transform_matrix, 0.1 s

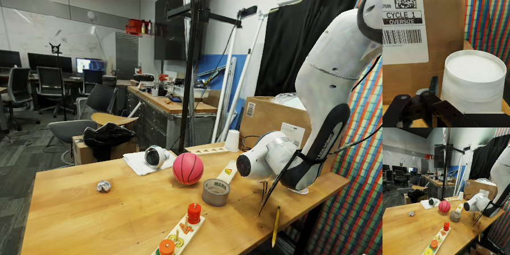R 441 -328 73, -8 -97 -23, -100 8 0, 74. Camera 131 433 418, 80 -53 -30, -52 -85 10
matrix: -0.016 -0.996 -0.083 0.441 -0.225 0.085 -0.971 -0.328 0.974 0.004 -0.225 0.073; gripper: 0.074

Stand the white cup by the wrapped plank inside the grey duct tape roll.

matrix: -0.021 -0.996 -0.082 0.442 -0.221 0.085 -0.972 -0.327 0.975 -0.002 -0.222 0.062
